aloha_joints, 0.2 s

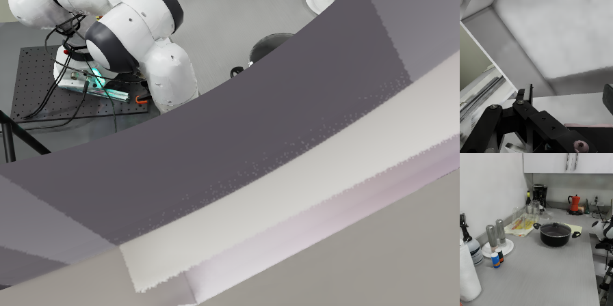R joints -44 59 -5 -113 -59 138 113, 186 -403 -124, -63 -25 -74, 77 -32 -55, 75. Camera 366 -777 1100, 4 38 -92, 100 -9 0
[-0.775, 1.038, -0.095, -1.965, -1.029, 2.409, 1.977, 0.85]

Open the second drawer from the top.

[-0.714, 0.849, -0.106, -2.146, -1.188, 2.489, 1.975, 0.85]
